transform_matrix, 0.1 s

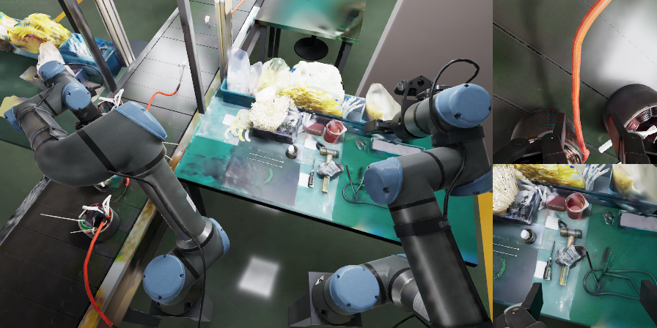R 370 -327 433, 49 0 -87, -1 -100 0, 87. L 530 613 139, -7 -19 -98, 37 -92 15, 42. Camera -148 36 1069, 53 2 -85, 5 -100 1
right matrix: 0.870 -0.011 0.493 0.370 -0.011 -1.000 -0.005 -0.327 0.493 -0.001 -0.870 0.433; gripper: 0.087
left matrix: 0.926 0.371 -0.069 0.530 0.353 -0.916 -0.190 0.613 -0.133 0.151 -0.979 0.139; gripper: 0.042

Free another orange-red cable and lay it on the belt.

left matrix: 0.899 0.430 -0.079 0.513 0.403 -0.885 -0.232 0.620 -0.170 0.177 -0.969 0.131
